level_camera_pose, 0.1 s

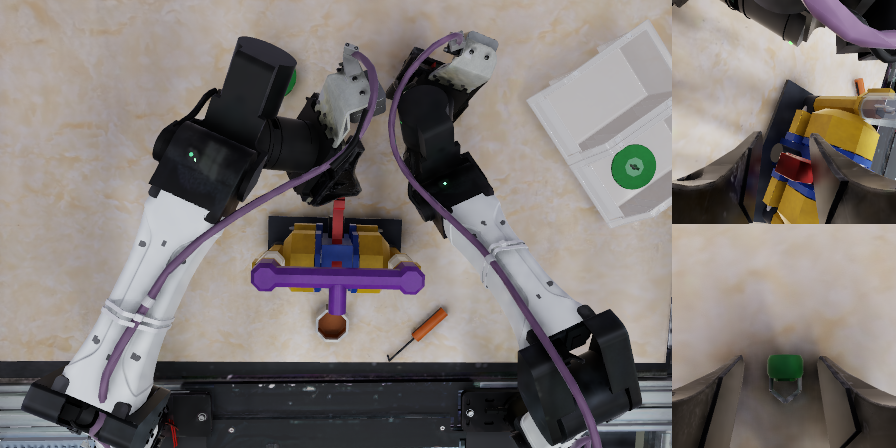R 157 760 148, 19 51 84, 95 13 -29, 58. L 33 628 -7, 80 60 -8, 34 -56 -76, 38. Camera 783, 3 99 -11, 100 -3 0
R539690287519551584595513471058 L508657248580560492534444424038

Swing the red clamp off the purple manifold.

R540690287519551584595513471058 L507658247580559488533440427038
